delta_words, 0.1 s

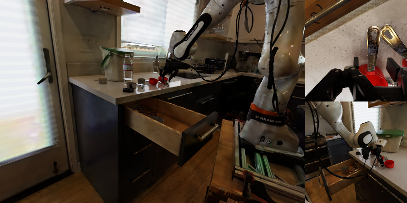R 114 194 1081, -10 94 34, -96 0 -27, 46. Camera 231, 2 32 95, 100 -7 0

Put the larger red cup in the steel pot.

R left 1 down 7 away 3 tipaway 0 open 1
